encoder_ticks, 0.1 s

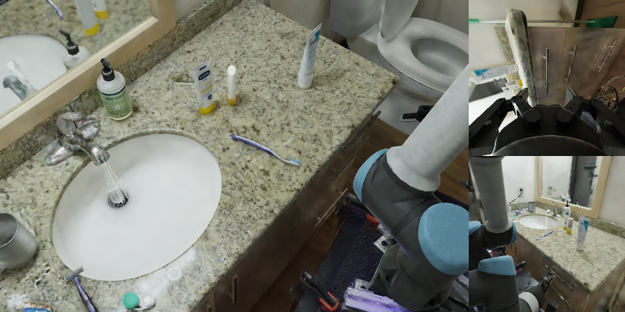R joints -296 -68 130 -98 -49 -54, 157 -354 -31, 86 26 -43, -46 7 -88, 85. Camera 144 503 921, 31 -48 -82, -84 -54 0
-1323,1277,3533,931,1495,1439,85

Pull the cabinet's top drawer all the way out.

-1316,1285,3547,894,1510,1452,85
